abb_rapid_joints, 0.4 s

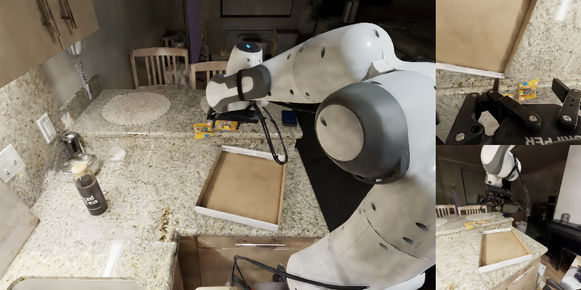R joints 6 -6 13 -126 6 140 18, 562 206 292, 30 14 -94, -1 99 15, 88. Camera -204 271 807, 79 -4 -62, -5 -100 0
MoveAbsJ [6.4,-5.7,12.9,-126.0,5.5,140.4,18.0], vmax, fine, tool0;
g_MoveTo 87.6;

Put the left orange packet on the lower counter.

MoveAbsJ [7.2,5.0,14.3,-118.3,-5.4,146.6,26.5], vmax, fine, tool0;
